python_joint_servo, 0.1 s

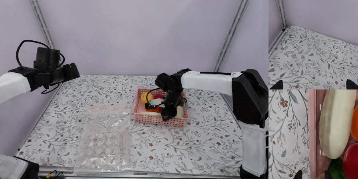R joints 38 116 90 -60 -6 -44, 302 -136 80, 0 13 -99, 99 -13 -1, 30. L joints -15 76 65 -22 -17 -26, 400 339 275, 85 7 -52, 21 -95 22, 89. Camera -181 6 668, 76 2 -64, 2 -100 -1
right.servo_j([0.671, 2.023, 1.579, -1.047, -0.105, -0.767])
right.gripper.move(0.030)
left.servo_j([-0.264, 1.328, 1.129, -0.390, -0.299, -0.459])
left.gripper.move(0.089)

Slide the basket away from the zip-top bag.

right.servo_j([0.672, 2.022, 1.568, -1.041, -0.097, -0.755])
right.gripper.move(0.019)
